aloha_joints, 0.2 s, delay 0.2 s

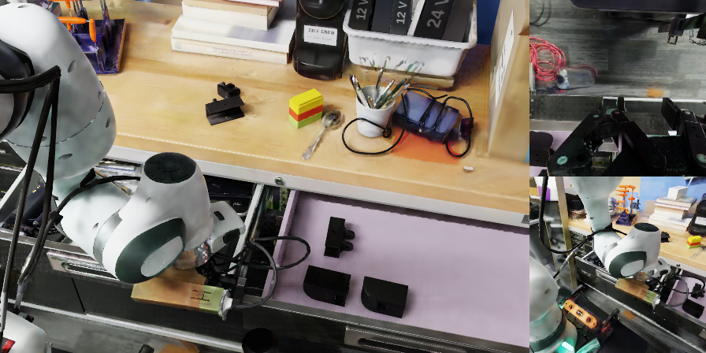R joints 1 3 -26 -166 0 173 -30, 316 -159 277, 2 -5 -100, -8 100 -5, 46. Camera -219 -437 1197, 67 21 -71, 30 -96 0
[0.019, 0.059, -0.462, -2.894, -0.001, 3.014, -0.529, 0.55]

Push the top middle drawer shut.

[-0.059, 0.227, -0.268, -2.845, 0.123, 3.227, -0.516, 0.56]
